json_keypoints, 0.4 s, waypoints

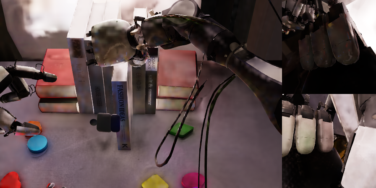R 556 -40 230, 17 -1 -99, -2 -100 1, 31, tips 39 101 71, 42 44 77, 25 77 8, 41 75 -4, 54 73 -18. L 450 130 197, -23 -97 -5, 87 -23 45, 96, tips 30 -133 79, 29 -9 84, 24 -73 13, 39 -71 1, 53 -71 -12. Camera -119 -83 796, 71 0 -71, 0 -100 0
{"right": {"points": [535.8, -38.3, 348.0, 556.9, -14.2, 229.5, 555.7, -65.6, 230.0], "thumb": [38.6, 100.7, 71.2], "index": [41.8, 44.0, 76.8], "middle": [25.2, 76.6, 7.7], "ring": [41.3, 74.6, -3.9], "little": [54.3, 72.6, -17.7]}, "left": {"points": [477.5, 247.0, 202.9, 499.8, 117.2, 223.2, 399.4, 143.6, 171.4], "thumb": [30.2, -132.7, 78.9], "index": [29.2, -9.0, 83.9], "middle": [23.9, -73.0, 13.1], "ring": [39.4, -71.3, 1.1], "little": [53.5, -71.1, -12.1]}}

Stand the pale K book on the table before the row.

{"right": {"points": [481.4, -37.7, 357.4, 502.9, -27.7, 239.4, 502.4, -47.7, 239.3]}}
